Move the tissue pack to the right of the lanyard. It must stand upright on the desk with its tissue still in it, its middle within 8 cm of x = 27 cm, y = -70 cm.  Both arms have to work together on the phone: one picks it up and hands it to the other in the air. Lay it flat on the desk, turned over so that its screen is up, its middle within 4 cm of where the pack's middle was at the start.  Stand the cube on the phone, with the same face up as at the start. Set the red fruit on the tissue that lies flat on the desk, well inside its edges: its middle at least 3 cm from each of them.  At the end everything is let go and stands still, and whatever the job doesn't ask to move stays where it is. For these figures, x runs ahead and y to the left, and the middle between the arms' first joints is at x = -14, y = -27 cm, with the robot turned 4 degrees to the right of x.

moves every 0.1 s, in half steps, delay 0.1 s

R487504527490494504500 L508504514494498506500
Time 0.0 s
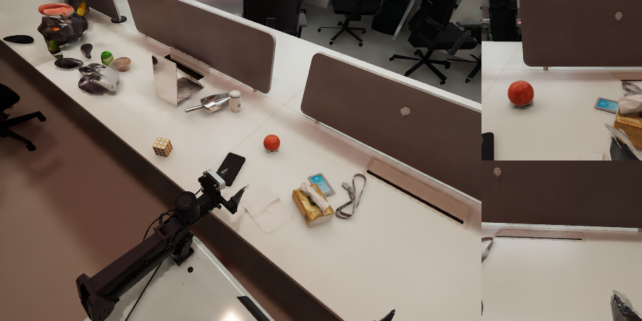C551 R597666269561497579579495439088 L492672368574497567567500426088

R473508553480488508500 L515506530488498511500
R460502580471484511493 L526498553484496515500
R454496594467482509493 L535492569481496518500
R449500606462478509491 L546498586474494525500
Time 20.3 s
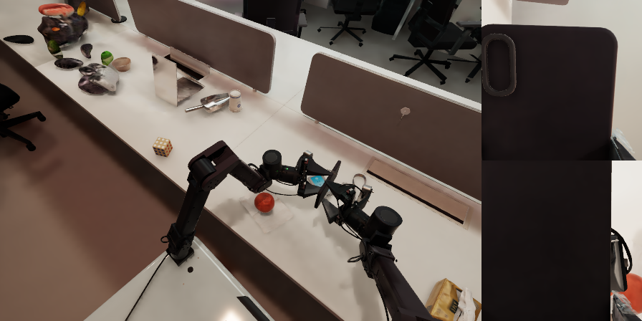C551 R567663358449509585507600494087 L567667363594485470488401511084

R499504499499500499460
R499506499497500500460
R499506499497500500460
R499504499499500499460
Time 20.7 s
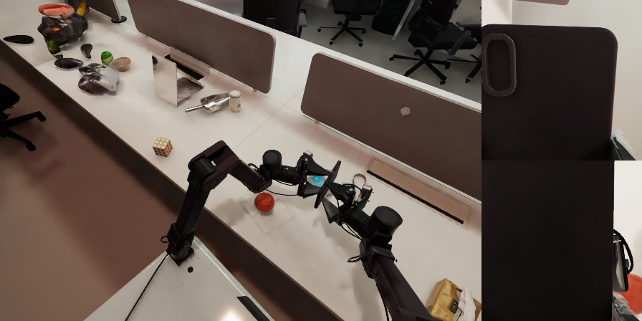C551 R567663358449509586507600494084 L567667363594485470488401511084

R499504499
R499504499
R499506499
R499506499
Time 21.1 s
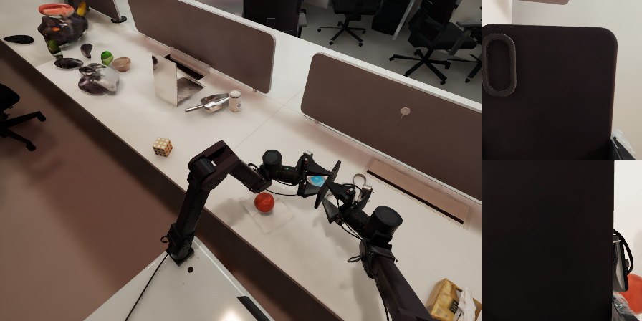C551 R567663358449509586507600494084 L566667362594485470488401511084

R499504499
R499504499
R500504500
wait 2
L501500501500500500514
L501500501500500500505
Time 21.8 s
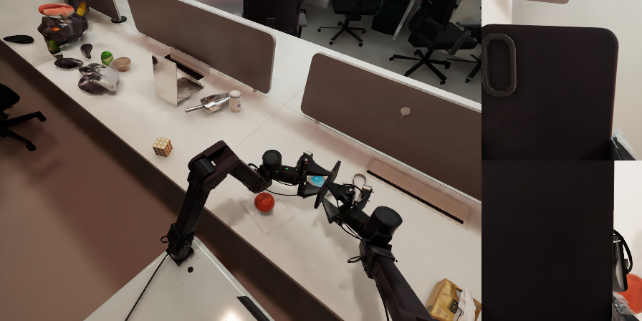C551 R567663358449509586508600494084 L566667362594485469488401511084

hold
hold
hold
hold
L494498506
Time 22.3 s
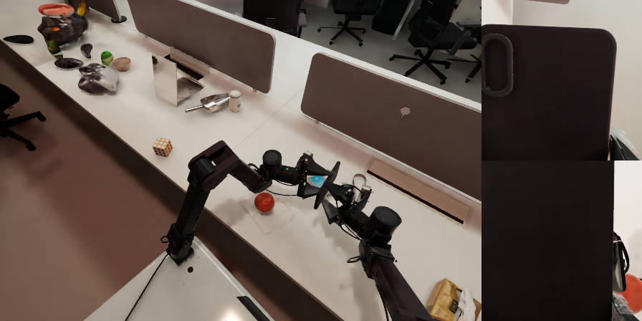C551 R567664358449510586509599493084 L566667362594486469489401511088

R500498500 L486498511
R500506500496502490490 L451504530506494500500
R501516501493506479490 L422510549508484503500
R510532504488512462490 L393508561521466508500
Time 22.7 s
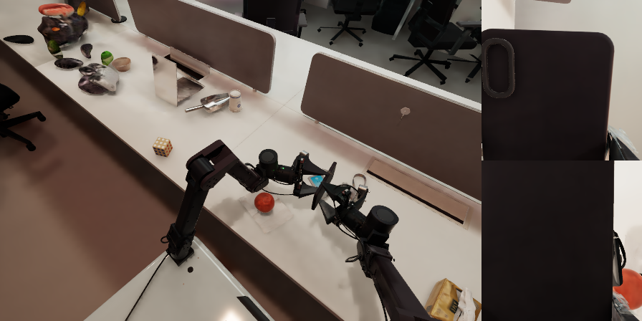C551 R564668357448516584511599488084 L559668367595487473488401509088

R517530509490514446490 L379516555529458513500
R510512510493504432490 L373536547529454525500
R501504510493494426490 L372546548528452532500
R505510509488488426490 L369546548526454536500
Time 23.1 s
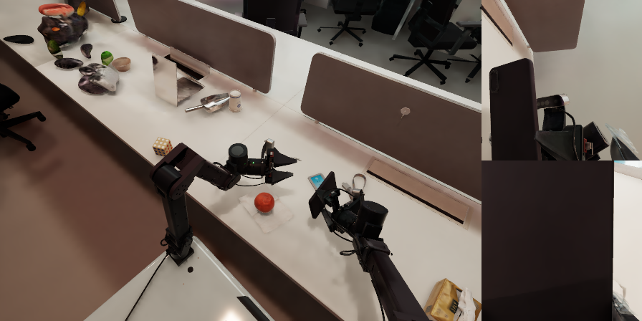C551 R566678358463546581543585471084 L534666378600497504497402483088

R510516507483484427490 L367550546525456540500
R511524509480478430490 L367554544522460546500
R508526509477474433490 L368556541519464549500
R507522507475468436490 L368558538513468551500
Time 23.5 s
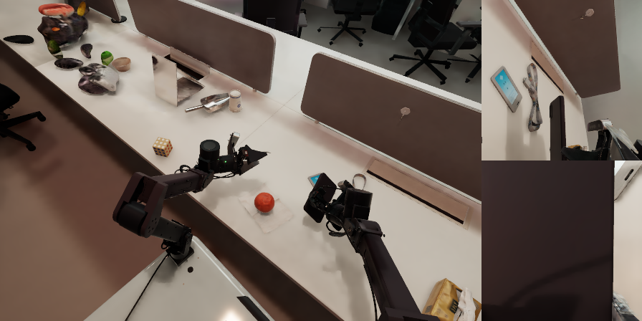C551 R565685359476569568574558467084 L512668388594512532524409466088

R507518507475464439490 L366558537509472553500
R508522506474462444490 L368552535504476554500
R510530507473460448490 L369548534502480554500
R508538509478464460490 L369546531496486554500
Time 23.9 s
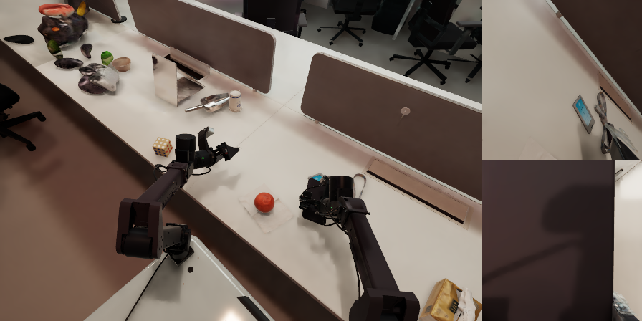C551 R564693360490588547595522478084 L485672398575535556559427466088

R507546507485468467490 L371546530493488554500
R507544510495478480490 L372546528489492552500
R507536516503484489490 L373546527485494551500
R507522519509492495490 L375544528479498548495
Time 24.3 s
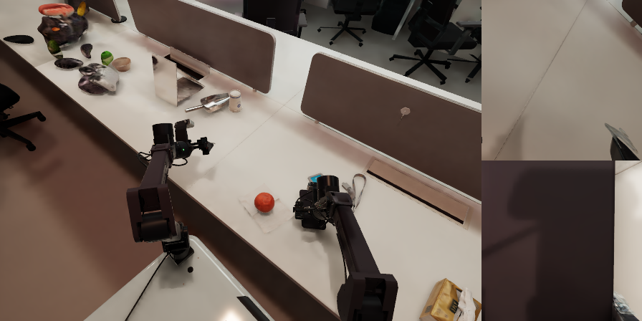C551 R563707359497594533600505494084 L458675408551557564585454474088

R505514520510496496490 L376542527475502543495
R503514514509498497490 L378540526471506539500
R503514511506498497490 L381540523468508536500
R503506509 L386540520465512530500
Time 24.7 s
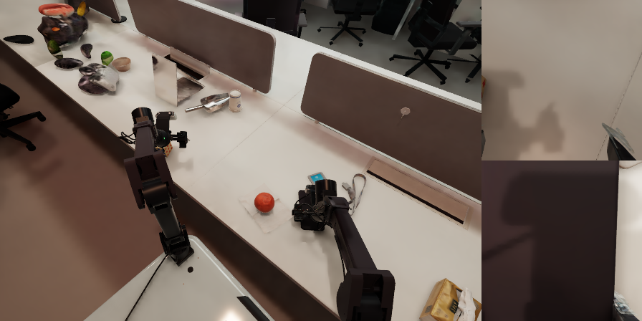C551 R563711360498593536600504496084 L431678419528576559596481479084

R503502509 L391538519464512526500
R503502509 L412536509464512518500
R503502509 L431532503469512511500
R503502509 L473526489476508501500
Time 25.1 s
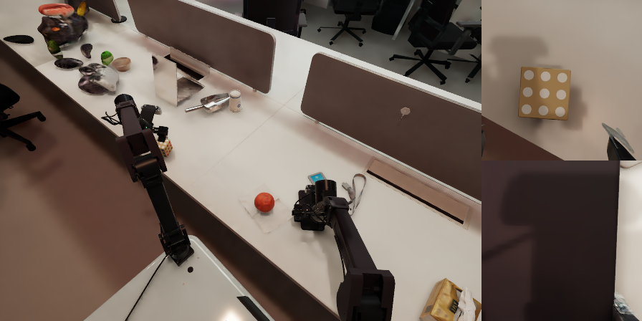C551 R563711360498593536600504496084 L407681428512589543597499474084

R503502509 L505522479483504494500
R504502507 L520516478489502488500
R504502507 L519516482490502490500
R503502509 L519516482490502490500
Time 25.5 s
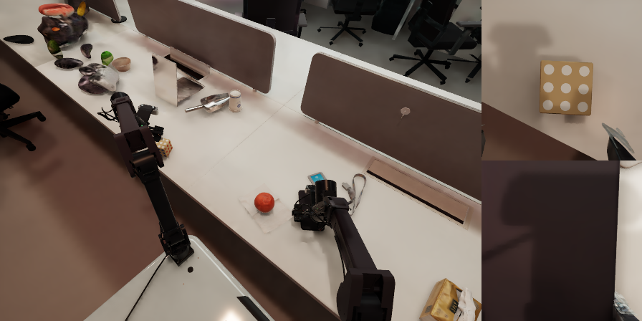C551 R563711360498593536600504496084 L405682428511591540596500474084

R503502509 L519514482492502488500
R503502509 L516512488495502491500
R503502509 L510510493497500494500
R503502509 L506506494
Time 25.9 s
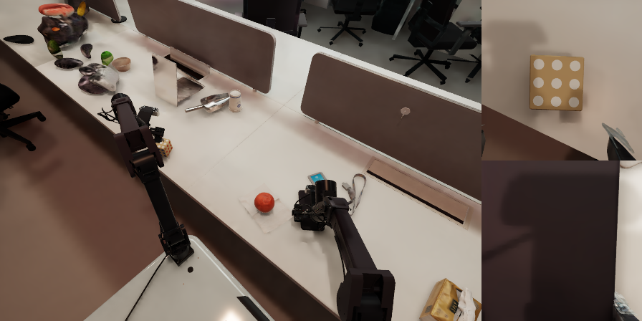C551 R563711360498593536600504496084 L406683426515592537596496473084

R504502507 L503502497
R504502507
R503502509
R503502509
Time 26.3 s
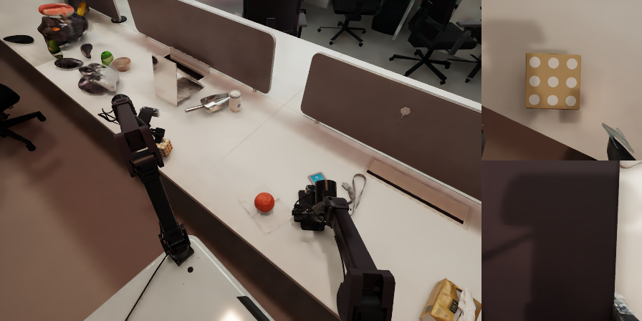C551 R563711360498593536600504496084 L407684426515592537596495473084

R503502509
R503502509
R503502509504498499514 L503520509
R503502506 L505542520
R503498506 L508562531
R499492501 L506574538
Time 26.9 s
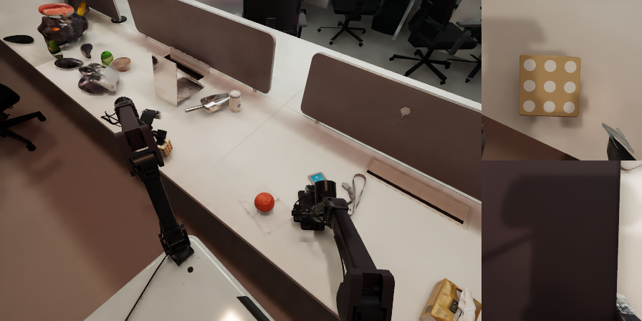C551 R563711361498593537600503497086 L408689427516592537596494473084

R499474499 L503574538
R500456500 L503572538
R506432492501502499500 L501554530
R510416490 L499538523
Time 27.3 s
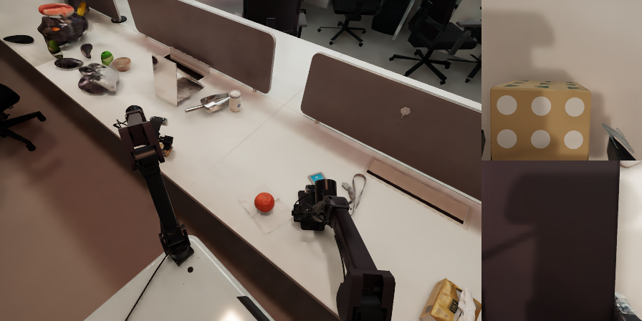C551 R563708360498594535600503497086 L410704434517592536596493473084

R529422453507510499500 L497516514
R547436419510518499500 L496508507
R563446401511524497500 L496504504500502503460
R569448401516524496500 L497502503500502503460
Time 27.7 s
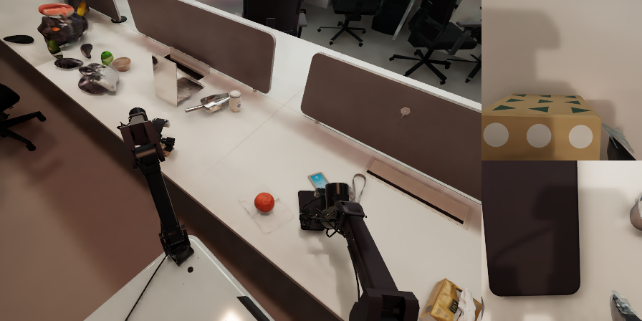C551 R568699347500594535599504490086 L410706435516591537596494473077

R565450400517524495500 L497502503500500503460
R565452400516524493500 L497500503500500503460
R566452398514524495500 L497500503500500503460
R567454397514524495500 L497500503499500501460
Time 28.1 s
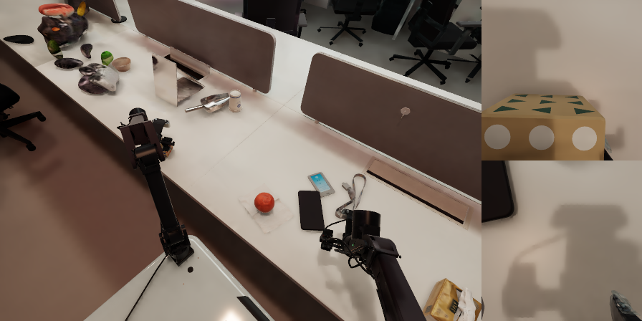C551 R582690322508591541596503473086 L410707435516592537596494473058

R563458398511524495500
R559460402511522495500
R549468418509516495500
R538472430507512496500
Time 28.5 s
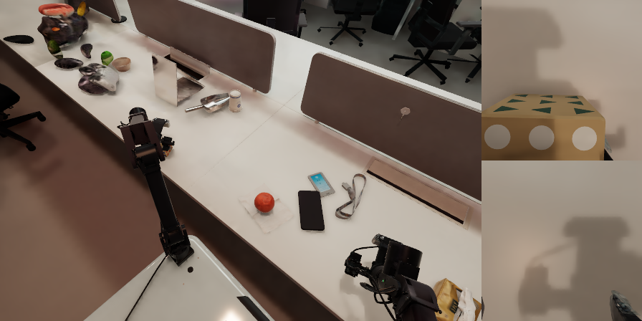C551 R593684304517588544591503459086 L410707436516592537596495473058

R521482464504506496500
R507490490
R503494500
R503494503
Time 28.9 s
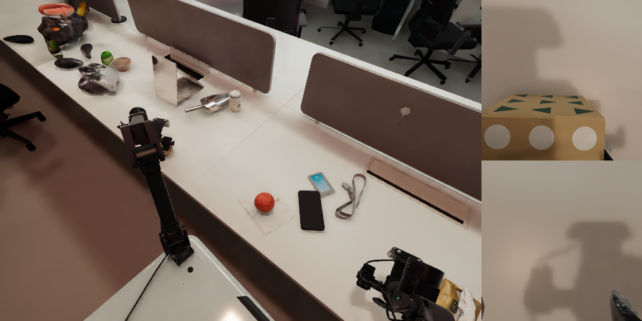C551 R597682297519588544589503454086 L410707435516592536596494473058

R503492503
R503492503
R503492503
R503494503
R503496503
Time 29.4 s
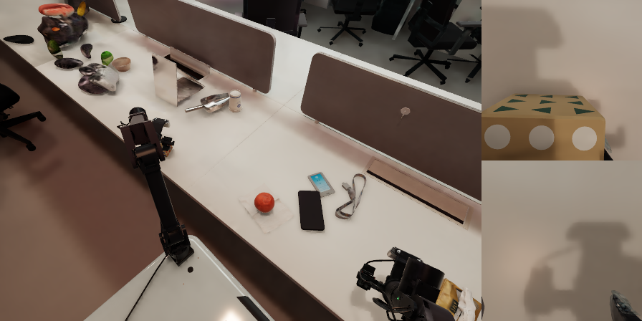C551 R597682297520587545589503455086 L410707435516592536596494473058

hold
hold
hold
L509476495500502500490
L517454492500506500490
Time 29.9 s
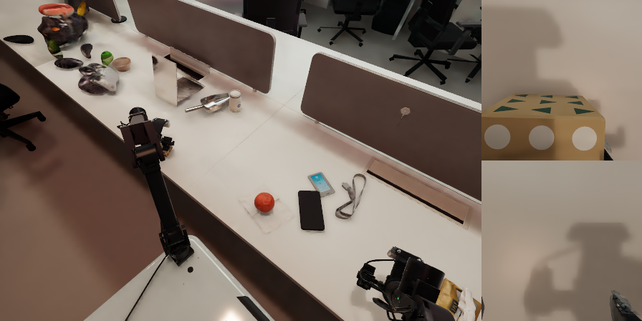C551 R597682297520587545589503455086 L410707435516592536596494473058

L540424481501514501490
L557400479504520502490
L584406467503526500490
L604422456501530499490
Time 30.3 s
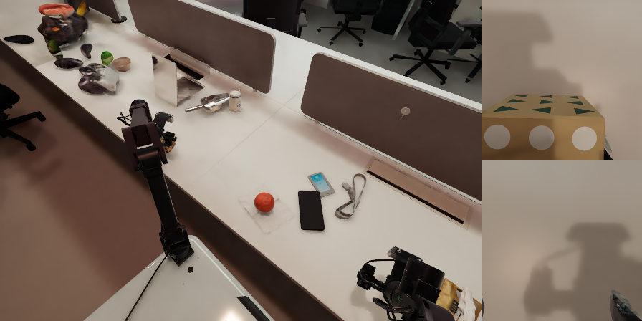C551 R597682297520587545589503455086 L419691431518592533592495462058

L620450443500532497490
L627468439500532497490
L630484439500532497490
L630492442501530499490
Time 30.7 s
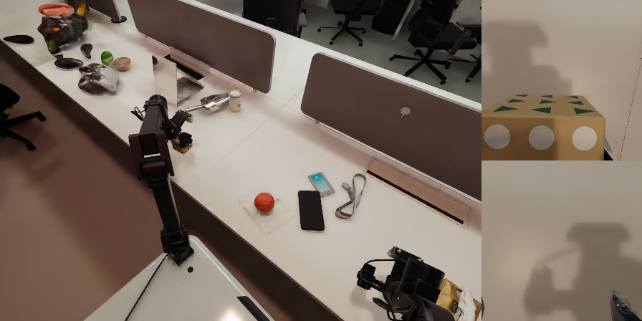C551 R597682297520587545589503455086 L443684419526593527582494443058

L630494442501530499490
L627494445503528500490
L627494445504528499490
L627496445504528499490
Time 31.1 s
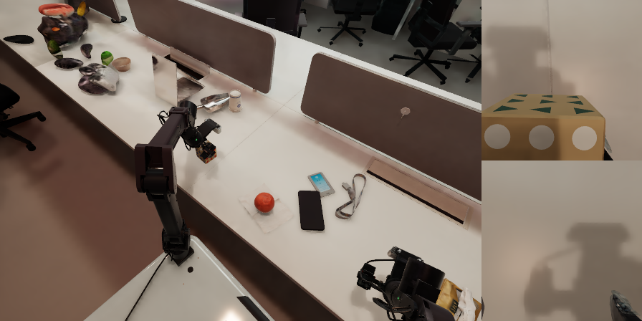C551 R597682297520587545589503455086 L466684409530593521569493428058

L627494445504528499490
L627496445503526497490
L627496445503526497490
L627496445503526497490
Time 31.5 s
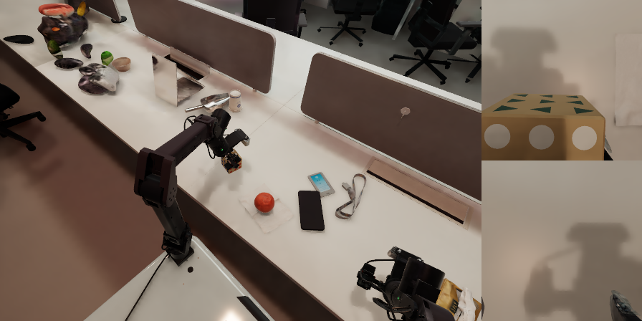C551 R597682297520587545589503455086 L491684397534593514552494415058

L629496446503526497490
L630496448503526497490
L631494446503526497490
L631494446503526497490
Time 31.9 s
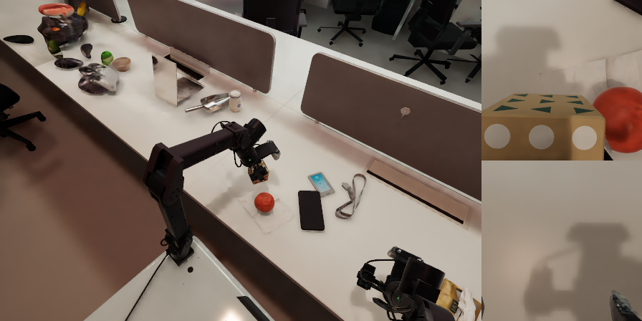C551 R597682297520587545589503455086 L515684386536593506533494406058

L631500446503526497490
L629504446502526496490
L623520446502526496490
L617534449502526496490
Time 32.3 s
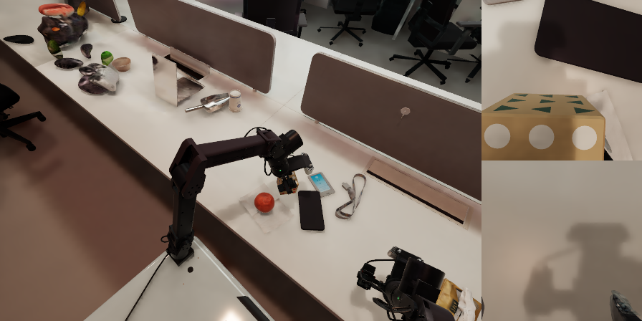C551 R597682297520587545589503455086 L544686373537593498510494401058

L603554457502524496490
L588564465503522494490
L563556479503516494490
L547546486502512493490
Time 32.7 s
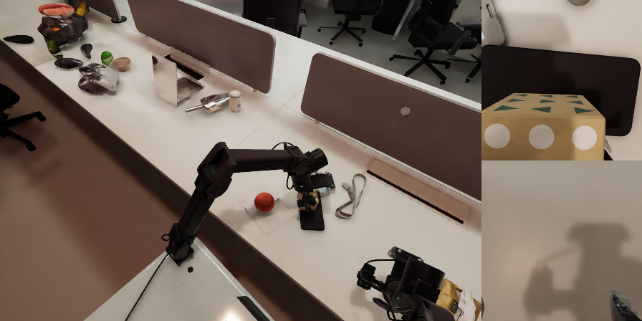C551 R597682297520587545589503455086 L559700366535593493496494400058

L530528496502506493490
L520518500502502493490
L511506500
L506504497
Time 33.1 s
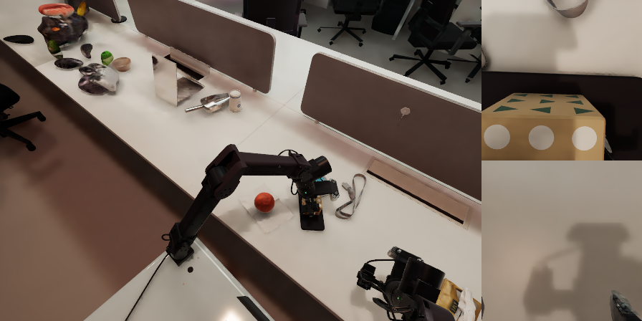C551 R597682297520587545589503455086 L562704366538592493494495400058

L503504497
L502504496
L502504496
L502504496
L500504497
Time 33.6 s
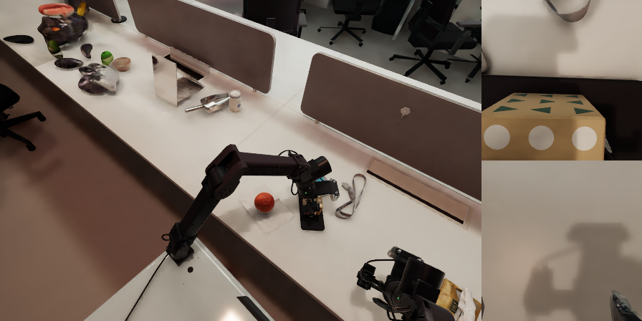C551 R597682297520587545589503455086 L563704366539592493493496400058

L499502496
L497502497
L497502497499500501525
L497502497499500501525
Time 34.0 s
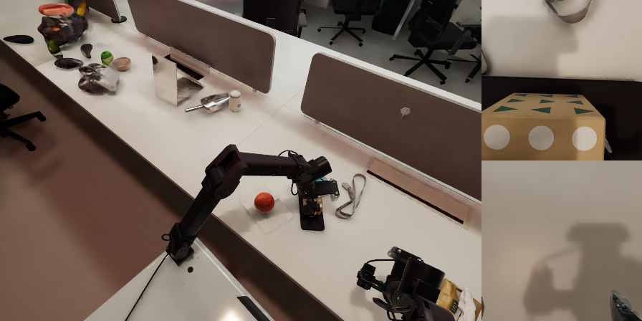C551 R597682297520587545589503455086 L563704366539592493493496400060

L499502499500500500520
L503496503
L504494504
L504492504
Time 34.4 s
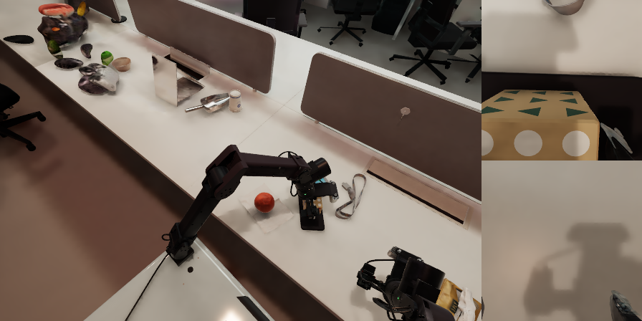C551 R597682297520587545589503455086 L562705365537592492493495400082

L504494504
L503494503
L503494503
L494466503
L489440503
L483412502
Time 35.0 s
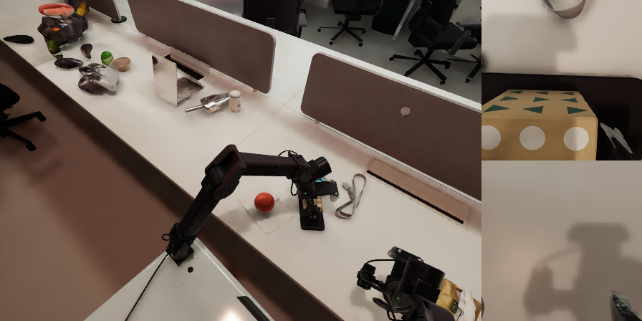C551 R597682297520587545589503455086 L562700365539592493493495400082

L476402504
L472418499
L475436499
L482470498497502506500
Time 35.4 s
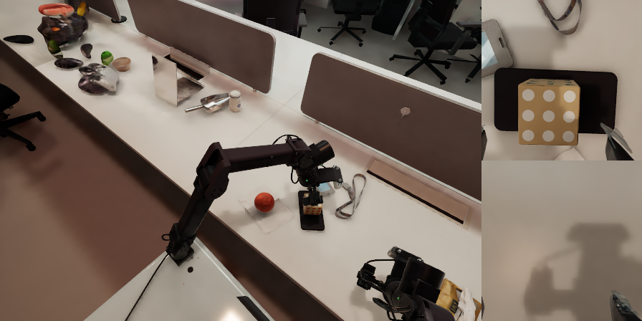C551 R597682297520587545589503455086 L560683366540591494494496400082

L489492497
L493502496
L497504497
L497502497
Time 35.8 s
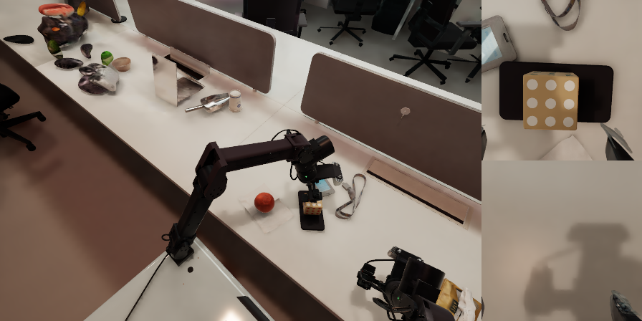C551 R597682297520587545589503455086 L558681366539592493494496400082

L497504497
hold
hold
hold
R492506530501492504475 L479498492
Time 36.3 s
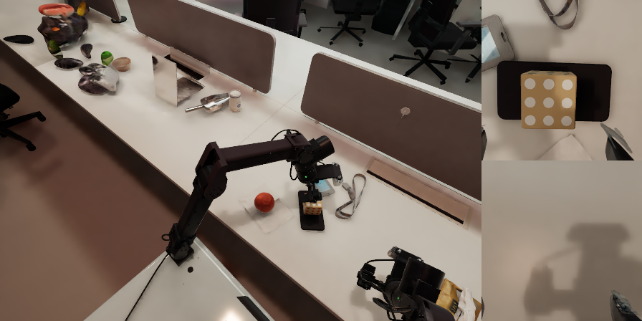C551 R597682297520587545589503455086 L558681366538592493493495400082

R486512558500482508475 L459494486
R475522593501472513460 L438482479
R471526611501468516460 L430476473
R466528624502464517460 L421476470
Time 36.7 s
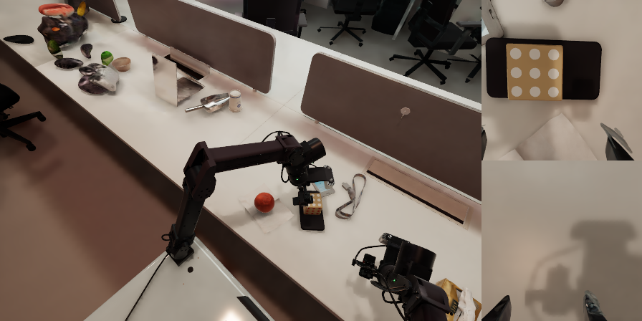C551 R595684310510588547594507466041 L549680362537593492493494400082

R466530627504464518468 L419478470
R465530628504462518481 L421480473
R463530626504462518500 L424482473
R462530619502462520500 L449492482
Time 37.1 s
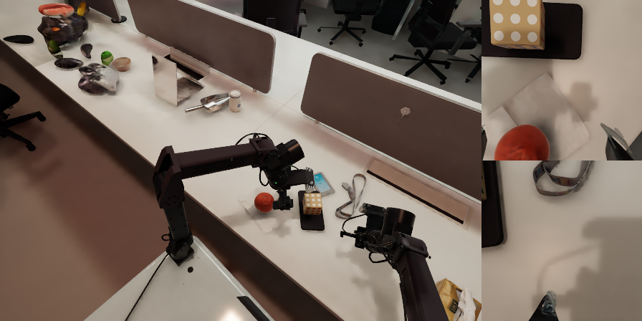C551 R589690339488586549598519491000 L531675356539592493493495400082

R461530612502464520500 L475498491
R462528597501468518500 L492502497
R464526584500470517500 L496502498
R470520559498478516500
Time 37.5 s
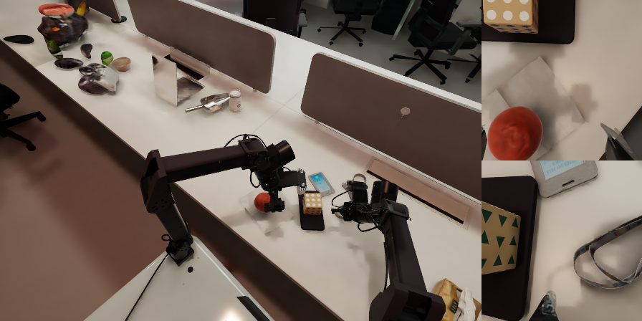C551 R583695362470582548595528512000 L528674354539592493493495400082

R477518536497484514500
R484510512497490508500
R489506497497494506500
R492502494
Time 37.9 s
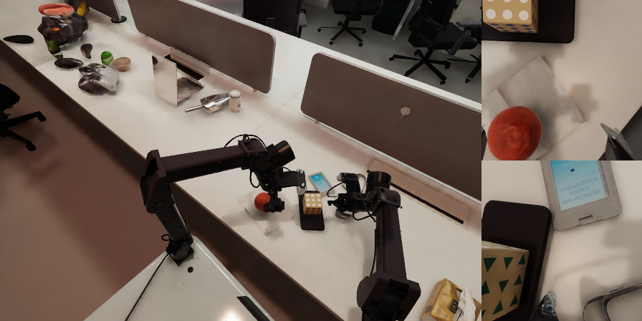C551 R582697367464581545593532517000 L528674354538592493493495400082

R492500497
R492502497
R492502497
R494502497
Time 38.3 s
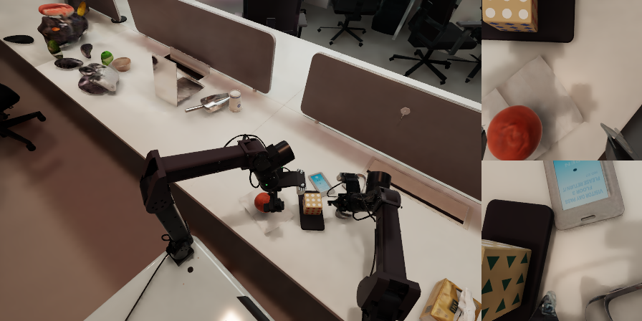C551 R581697367462581545593533518000 L528674354538592493493495400082

R496502498
hold
hold
hold
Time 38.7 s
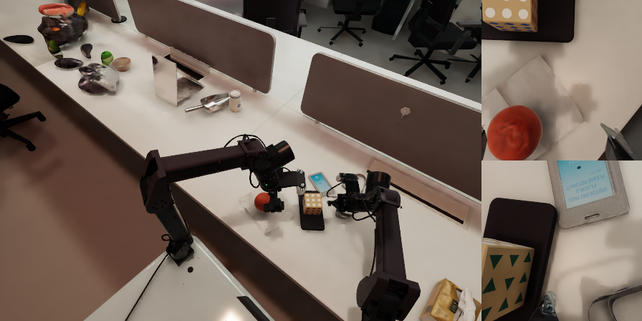C551 R581697366462581545592534518000 L528674354538592493493495400082

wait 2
R496516501
R491530503
R487542504
R487536510
R493524513506502497500
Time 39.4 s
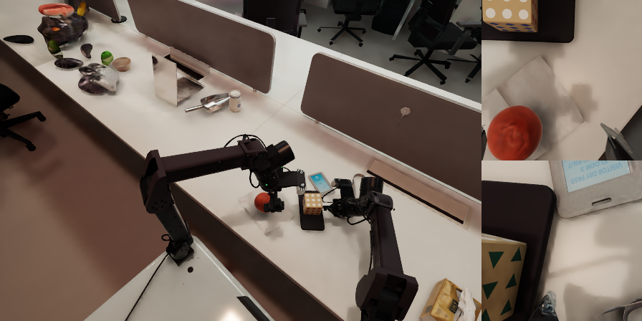C551 R578707366460581542592535519000 L528674354538592493493495400082

R497518511
R496506507
R491498505
R489494505
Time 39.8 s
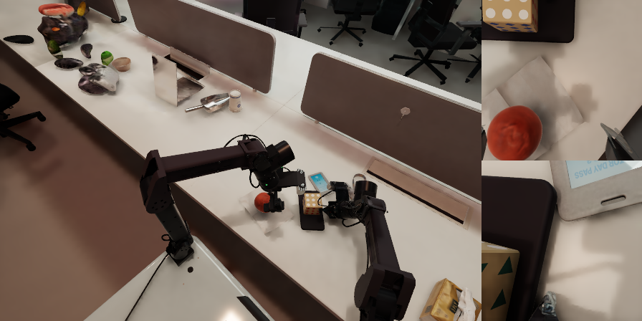C551 R576710367460581544592535519000 L528674354538592493493495400082

R484494504
R487494501
R486494503
R493492501
